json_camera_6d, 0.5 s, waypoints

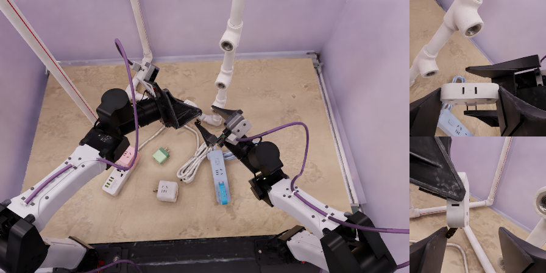R 5 -55 733, -71 -70 10, 70 -70 12, 61. L -36 -79 710, 85 -43 29, 45 33 -83, 65. Camera 909, 0 -41 -91
{"right": {"position": [0.005, -0.055, 0.733], "rotation": [0.014, -0.150, -0.989, 0.704, -0.701, 0.116], "gripper": 0.061}, "left": {"position": [-0.036, -0.079, 0.710], "rotation": [-0.265, -0.838, -0.477, 0.449, 0.330, -0.830], "gripper": 0.065}}

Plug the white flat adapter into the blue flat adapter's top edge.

{"right": {"position": [0.013, -0.050, 0.733], "rotation": [0.012, -0.144, -0.989, 0.707, -0.699, 0.111], "gripper": 0.060}, "left": {"position": [-0.036, -0.079, 0.711], "rotation": [-0.270, -0.837, -0.477, 0.450, 0.329, -0.831], "gripper": 0.050}}
